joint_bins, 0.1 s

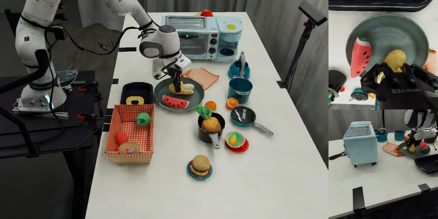R joints 10 32 -15 -118 18 159 -9, 628 -65 28, 17 -3 -98, 15 99 -1, 43. Camera 372 -1124 924, 12 72 -69, 99 -17 0

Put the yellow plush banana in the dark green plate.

128 128 128 128 128 128 128 220
